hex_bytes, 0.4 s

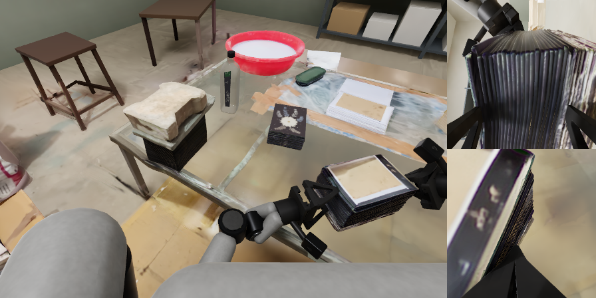R 438 466 334, -45 70 56, 76 -2 65, 0. L 252 466 286, 97 -5 25, 5 100 1, 77. Base. Camera 561, 0 71 70, 100 0 0

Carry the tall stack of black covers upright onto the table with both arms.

7C67C184D833839814FFF82982685483E83E7FB241800800800
